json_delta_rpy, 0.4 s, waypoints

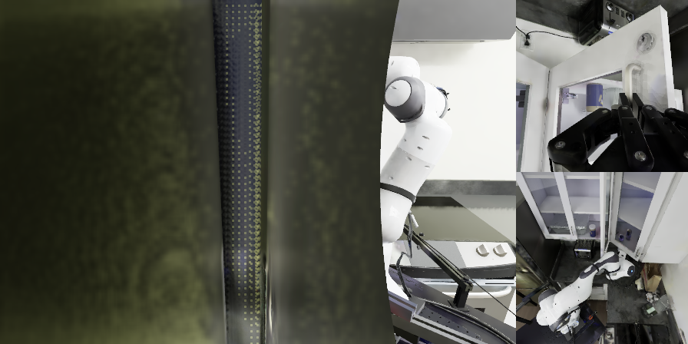R 509 46 584, 23 83 -51, -96 27 0, 10. Camera -346 808 785, 69 -64 -34, -68 -74 0

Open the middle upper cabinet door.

{"arm": {"position": {"x": -0.5, "y": 1.0, "z": 0.0}, "rotation": {"roll": 0.4, "pitch": -0.2, "yaw": 0.4}, "grip": 0.03}}
